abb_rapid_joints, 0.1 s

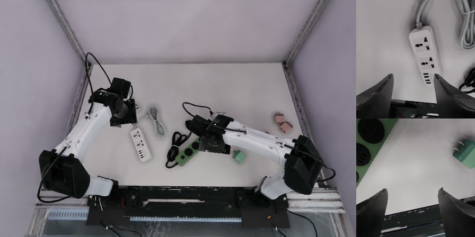R joints 54 87 65 -65 22 62, 179 -117 107, 34 -17 -92, -16 -98 12, 64. L joints -14 81 70 -60 -8 -20, 273 250 158, 35 5 -93, 14 -99 -1, 50. Camera -152 10 945, 49 3 -87, 1 -100 -3
T_ROB_R: MoveAbsJ [53.8,87.2,65.2,-65.1,21.9,61.8], vmax, fine, tool0;
T_ROB_R: g_MoveTo 64.3;
T_ROB_L: MoveAbsJ [-14.1,80.8,69.8,-60.0,-8.1,-20.3], vmax, fine, tool0;
T_ROB_L: g_MoveTo 49.5;

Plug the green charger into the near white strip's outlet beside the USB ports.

T_ROB_R: MoveAbsJ [45.9,79.3,59.7,-59.4,15.4,37.1], vmax, fine, tool0;
T_ROB_R: g_MoveTo 64.6;
T_ROB_L: g_MoveTo 48.4;
